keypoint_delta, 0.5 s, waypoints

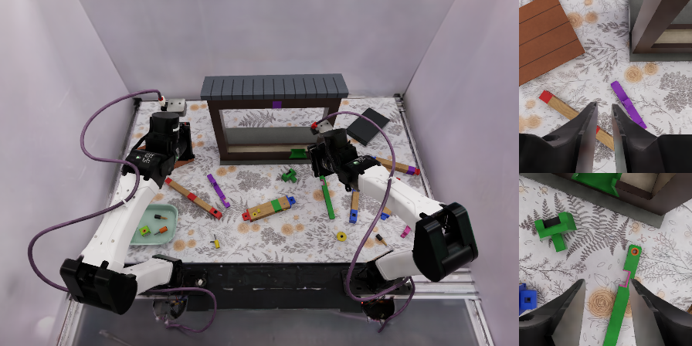R 173 816 522, -24 68 69, 93 -3 36, 38. L -228 689 510, 1 58 82, 100 -1 -1, 14. Camera 949, -2 86 51, 100 2 0

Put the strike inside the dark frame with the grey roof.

R473548514467504462462506491 L500500500495502498504502498
